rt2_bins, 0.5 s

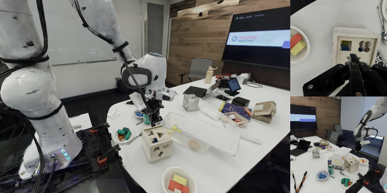R 407 -126 252, 1 3 -100, 14 99 3, 0. Camera 126 -511 649, 46 77 -44, 86 -52 0

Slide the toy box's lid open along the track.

0 129 128 101 127 129 125 255
